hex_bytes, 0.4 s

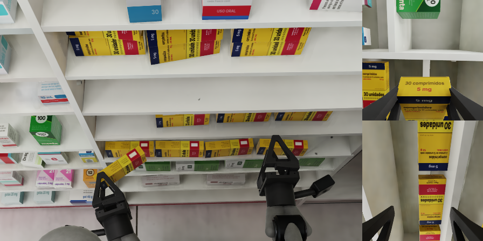R 196 901 329, -2 10 99, 0 99 -10, 67. L -170 961 273, -34 4 94, -2 -100 4, 48. Camera 810, 0 92 40, 100 0 0

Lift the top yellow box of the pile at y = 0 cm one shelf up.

8008008008008008003FC7F69007B280F8617F985F
